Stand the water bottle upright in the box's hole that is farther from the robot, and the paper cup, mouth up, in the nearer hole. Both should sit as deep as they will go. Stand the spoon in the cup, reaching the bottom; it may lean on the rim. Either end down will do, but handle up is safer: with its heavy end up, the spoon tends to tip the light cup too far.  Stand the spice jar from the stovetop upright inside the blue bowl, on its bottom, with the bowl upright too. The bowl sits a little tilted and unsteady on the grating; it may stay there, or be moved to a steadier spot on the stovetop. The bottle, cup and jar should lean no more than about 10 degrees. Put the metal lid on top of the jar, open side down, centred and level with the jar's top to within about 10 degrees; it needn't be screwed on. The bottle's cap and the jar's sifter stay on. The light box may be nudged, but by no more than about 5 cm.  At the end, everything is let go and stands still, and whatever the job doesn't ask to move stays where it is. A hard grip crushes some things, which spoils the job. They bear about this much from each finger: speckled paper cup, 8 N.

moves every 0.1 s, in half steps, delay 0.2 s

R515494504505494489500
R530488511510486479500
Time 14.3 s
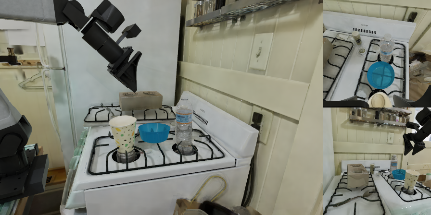C519 R479534385566568534546500411072

R547494511513480469500
R558508506514478464500
R569528501513476462500
R576534504513472459500
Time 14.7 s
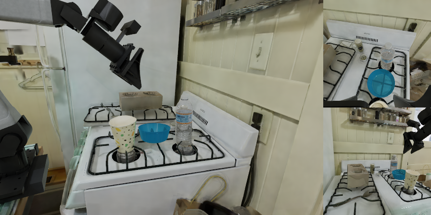C519 R483532386571558540550499413072

R580536500515472458500
R583536501514472456500
R562528506509476467500
R557530505508478470500
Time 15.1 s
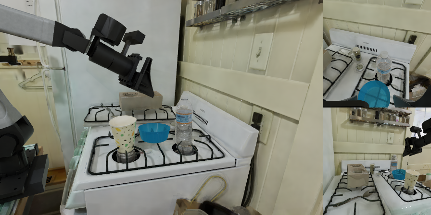C519 R495539383576540551557496418072

R558528503511480466500
R560544500511486473500
R553558500506490484500
R541552506505492489500
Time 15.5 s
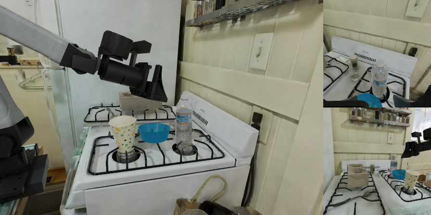C519 R505544382577527559562492422072

R527532508503494491500
R517532507502496496500
R509538506499498503500
R506548505498500508500
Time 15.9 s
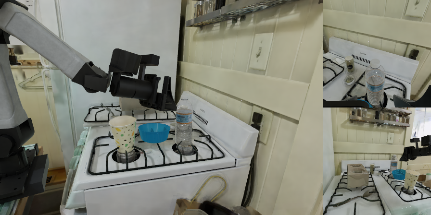C519 R511548384576521561564491424072

R505550507498500511500
R505548507498500511500
R506546505498502511500
R507542507497502509500
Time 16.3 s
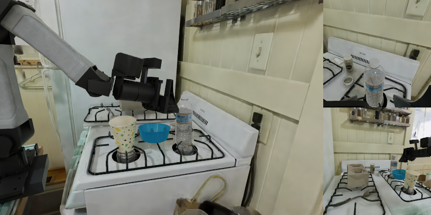C519 R512551384576522561564491424072

R506536508497500509500
R505528507497500507500
R505520504
R504520502
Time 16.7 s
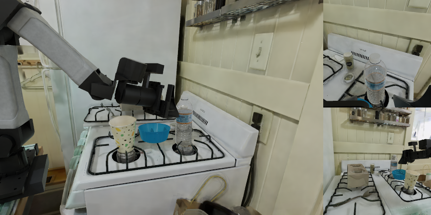C519 R512555385575525561565493424072

R502520503
R502522503
R501520502
R500514500
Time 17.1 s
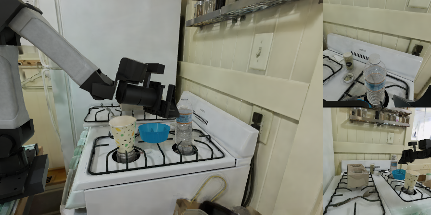C519 R513555385575525561565493424072

R500506500
hold
hold
hold
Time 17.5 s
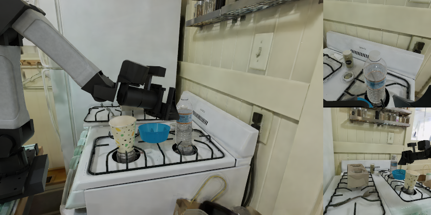C519 R513557385575527561565493424072

hold
hold
hold
hold
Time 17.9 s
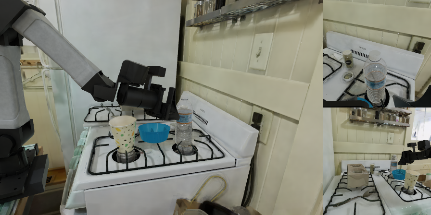C519 R513557385575527561564493424072

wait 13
R511500505502502499500
R522498511501504497500
R535502522
R545500530502504496500
R547502533505504497500
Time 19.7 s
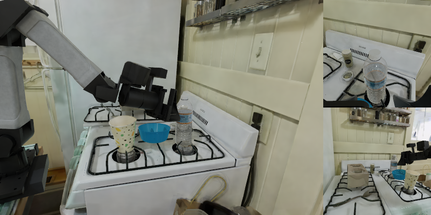C519 R515559387574528560564494424072

R545502530505504497500
R538498523505504497500
R533494519504502495500
R529490517504502495500
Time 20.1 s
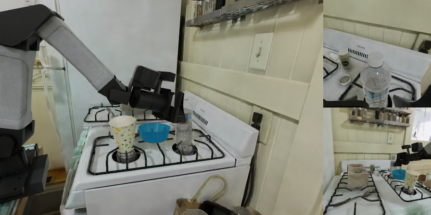C519 R520562392574530560565494424072

R525490515504502495500
R522492514504502495500
R518494512
R518494512
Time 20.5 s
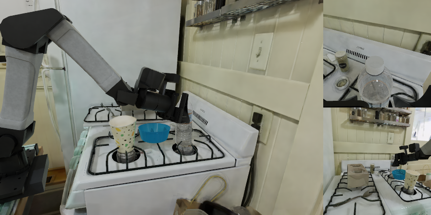C519 R524564394574530560565493424072

R519492514505500497500
R518488512505500497500
R516484509505500497500
R508486504505500497500
